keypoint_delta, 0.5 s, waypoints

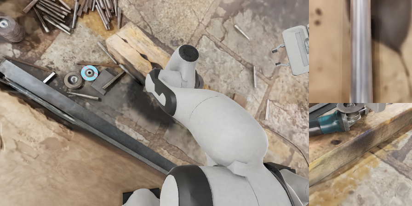R 698 527 279, -56 82 -13, -22 0 98, 49. L 251 730 197, 8 99 -7, 66 0 75, 16. Camera 883, 24 96 11, 97 -24 0

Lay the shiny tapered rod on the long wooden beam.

R500500500499500505501500496 L500489501516499518484500481
